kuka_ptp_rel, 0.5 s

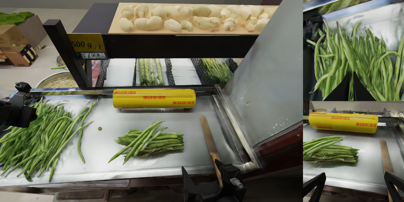R joints -4 21 -17 -113 -31 15 61, 438 -329 128, 87 14 -48, 16 -99 0, 99. L joints 67 -31 -72 66 60 24 -66, 638 246 87, 44 9 -89, -15 -97 -17, 6. Camera 367 -176 523, 61 -5 -79, -4 -100 3

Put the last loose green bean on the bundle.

R: GRIP(100.0)
L: PTP_REL {A1 0.43, A2 3.14, A3 -0.50, A4 4.03, A5 -0.14, A6 3.54, A7 -2.35}
L: GRIP(3.6)
